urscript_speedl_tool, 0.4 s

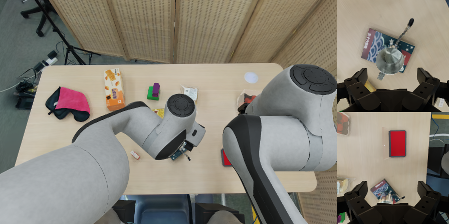R 234 574 153, 1 100 -2, 0 -2 -100, 85. L 33 733 181, 0 100 -1, -54 0 -84, 85. Camera 879, 0 93 37, 100 0 0

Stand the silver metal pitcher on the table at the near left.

speedl(in_tool([0.000, 0.000, 0.000, 0.00, 0.00, 0.00]), a=5) # right
rq_move(0) # right
speedl(in_tool([0.001, 0.001, 0.000, 0.00, 0.00, 0.00]), a=5) # left
rq_move(0) # left
